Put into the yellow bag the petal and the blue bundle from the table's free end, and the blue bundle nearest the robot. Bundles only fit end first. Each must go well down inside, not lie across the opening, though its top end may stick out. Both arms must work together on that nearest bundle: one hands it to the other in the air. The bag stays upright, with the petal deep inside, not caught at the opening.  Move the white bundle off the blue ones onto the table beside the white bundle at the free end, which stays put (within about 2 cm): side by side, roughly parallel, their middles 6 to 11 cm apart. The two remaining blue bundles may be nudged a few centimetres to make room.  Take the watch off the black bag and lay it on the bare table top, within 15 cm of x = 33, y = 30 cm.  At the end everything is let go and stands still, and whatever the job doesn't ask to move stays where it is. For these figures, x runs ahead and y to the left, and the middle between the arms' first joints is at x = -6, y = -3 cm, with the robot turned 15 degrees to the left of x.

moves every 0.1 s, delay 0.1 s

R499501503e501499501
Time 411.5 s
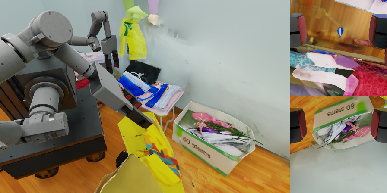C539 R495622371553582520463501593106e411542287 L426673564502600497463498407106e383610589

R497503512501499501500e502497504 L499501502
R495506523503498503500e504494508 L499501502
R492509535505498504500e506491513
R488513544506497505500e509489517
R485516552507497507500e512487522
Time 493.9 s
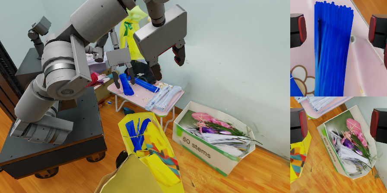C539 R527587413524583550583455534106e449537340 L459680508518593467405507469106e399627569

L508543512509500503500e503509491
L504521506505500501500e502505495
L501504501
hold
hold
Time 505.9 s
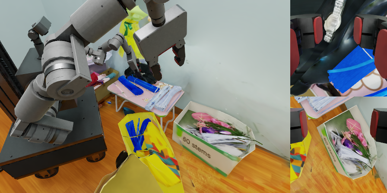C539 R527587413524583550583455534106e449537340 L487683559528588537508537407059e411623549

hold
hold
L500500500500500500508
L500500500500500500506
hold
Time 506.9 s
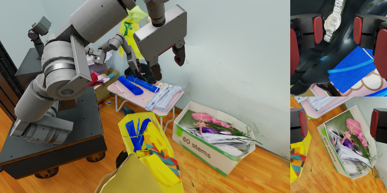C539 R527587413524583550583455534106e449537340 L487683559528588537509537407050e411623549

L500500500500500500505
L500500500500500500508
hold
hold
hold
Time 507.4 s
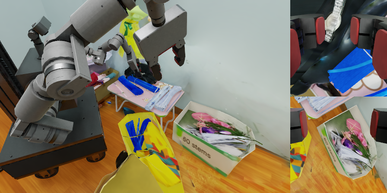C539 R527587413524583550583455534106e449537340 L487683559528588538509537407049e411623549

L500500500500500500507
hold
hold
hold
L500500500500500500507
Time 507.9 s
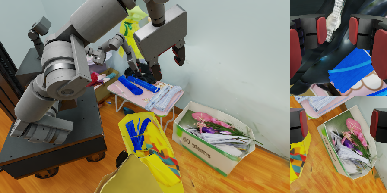C539 R527587413524583550583455534106e449537340 L487683559528588538509537407056e411623549

L500500500500500500505
hold
hold
L500500500500500500507
L500500500500500500506
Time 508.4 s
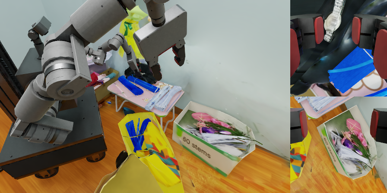C539 R527587413524583550583455534106e449537340 L487683559528588538509537407061e411623549

hold
hold
L500500500500500500507
L500500500500500500506
hold
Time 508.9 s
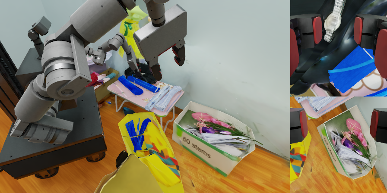C539 R527587413524583550583455534106e449537340 L487683559528588538509537407059e411623549

hold
L500500500500500500507
L500500500500500500508
hold
hold
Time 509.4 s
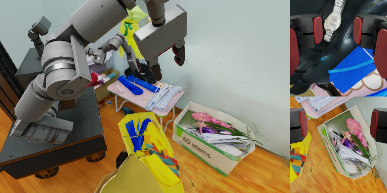C539 R527587413524583550583455534106e449537340 L487683559528588538509537407048e411623549

L500500500500500500506
L500500500500500500507
hold
hold
L500499500500500500506
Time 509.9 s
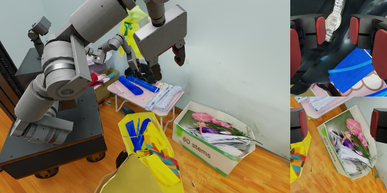C539 R527587413524583550583455534106e449537340 L487683559528588538509537407052e411623549

L500500500500500500507
hold
hold
L500500500500500500506
L500500500500500500507
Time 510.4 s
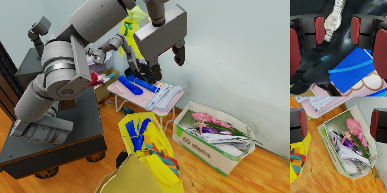C539 R527587413524583550583455534106e449537340 L487683559528588538509537407061e411623549

hold
hold
L500500500500500500506
L500500500500500500507
hold
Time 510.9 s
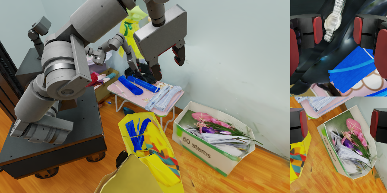C539 R527587413524583550583455534106e449537340 L487683559528588538509537407059e411623549

hold
L500500500500500500506
L500500500500500500508
hold
hold
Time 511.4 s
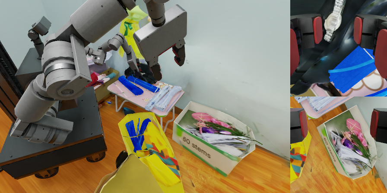C539 R527587413524583550583455534106e449537340 L487683559528588538509537407053e411623549

hold
L500500501499499499509
L501500502
L501500502500499498500
L502500502
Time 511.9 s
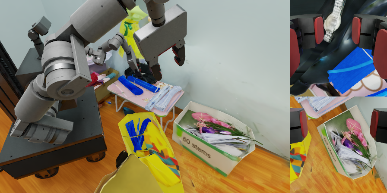C539 R527587413524583550583455534106e449537340 L488683559529588537510536407046e410624549

L501500502499498498506
L501500502499498498505
L501500502500499498500
L502500502500499498500
L501500503499498498505
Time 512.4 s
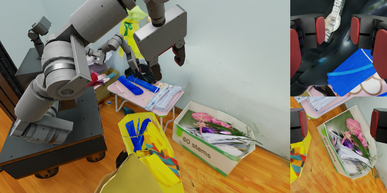C539 R527587413524583550583455534106e449537340 L488683560531587537513535407051e409625550

L501500503499498498506
L501500502500498498500
L501500501500499498500
L501501502
L501501502
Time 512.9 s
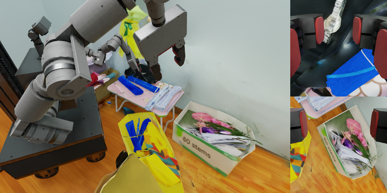C539 R527587413524583550583455534106e449537340 L489683561533587537516534407057e409627551

L500500500
hold
hold
hold
hold
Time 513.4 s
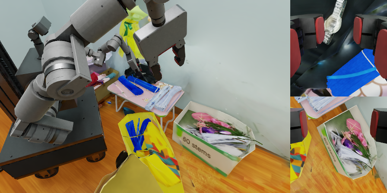C539 R527587413524583550583455534106e449537340 L489683561533587537516534407056e409627551

hold
hold
hold
hold
hold
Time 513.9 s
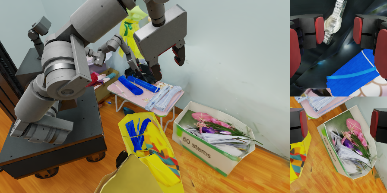C539 R527587413524583550583455534106e449537340 L489683561533587537516534407057e409627551

hold
hold
hold
hold
hold
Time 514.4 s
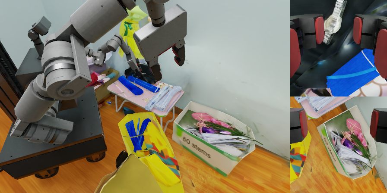C539 R527587413524583550583455534106e449537340 L489683561533587537516534407057e409627551

hold
hold
hold
hold
hold
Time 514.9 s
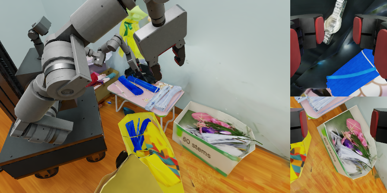C539 R527587413524583550583455534106e449537340 L489683561533587537516534407057e409627551

hold
hold
hold
hold
hold
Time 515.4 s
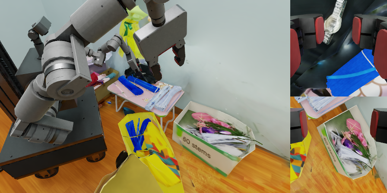C539 R527587413524583550583455534106e449537340 L489683561533587537516534407057e409627551

hold
hold
hold
hold
hold
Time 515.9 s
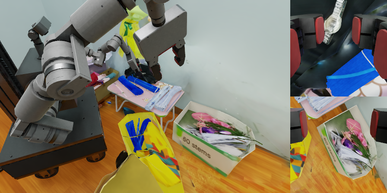C539 R527587413524583550583455534106e449537340 L489683561533587537517534407056e409627551

hold
hold
hold
hold
hold
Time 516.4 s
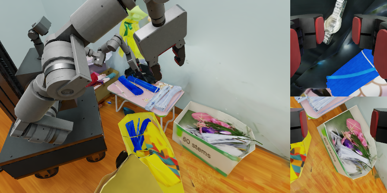C539 R527587413524583550583455534106e449537340 L489683561533587537516534407055e409627551

hold
hold
hold
hold
hold
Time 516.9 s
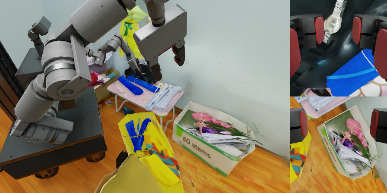C539 R527587413524583550583455534106e449537340 L489683561533587537516534407055e409627551

hold
hold
hold
hold
hold
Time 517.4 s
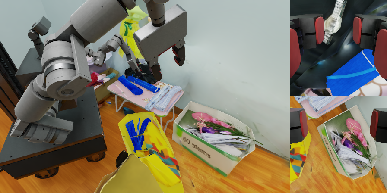C539 R527587413524583550583455534106e449537340 L489683561533587537516534407055e409627551

hold
hold
hold
L490487487498494497540
L480474474496487494540
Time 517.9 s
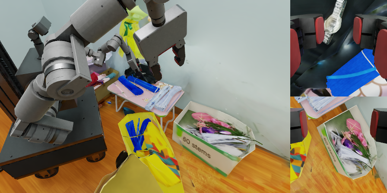C539 R527587413524583550583455534106e449537340 L487681559533587538521533408085e409626550

L483471479495485493522
L490471487495485493509
L496483495497491496500e504487496
L499495498e501493504
L499500500
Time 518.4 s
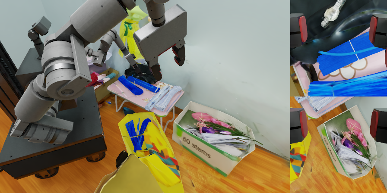C539 R527587413524583550583455534106e449537340 L482670552533586538541524412106e412623543

hold
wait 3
L506501499497496496500e499504500
L520502500488487487500e495515501
L532501507480476478500e491526502
L533499519477469475500e488531502
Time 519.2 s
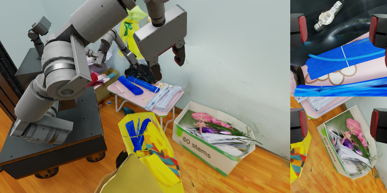C539 R527587413524583550583455534106e449537340 L490670553542585532559500420106e410628544

L526497527479470478500e488528501
L515498523486479485500e491519500
L505500511495492494500e496509500
L500501503
hold
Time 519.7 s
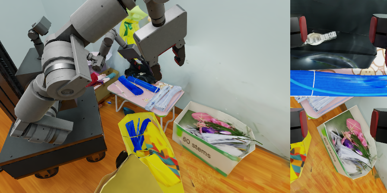C539 R527587413524583550583455534106e449537340 L497670562552581529578470445106e406638545

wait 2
L501507500502499499500e497506501
L502520500504499498500e490519503
L501524498504499498500e488522503
L500513499e494511501
L499504500
